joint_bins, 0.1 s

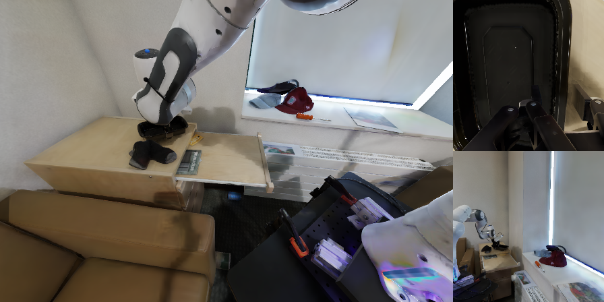R joints 25 62 -5 -76 -11 153 -58, 754 266 30, 33 -5 -94, -94 1 -33, 41. Camera 140 360 409, 63 -45 -64, -54 -84 6

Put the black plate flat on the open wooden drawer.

128 128 128 128 127 128 128 115
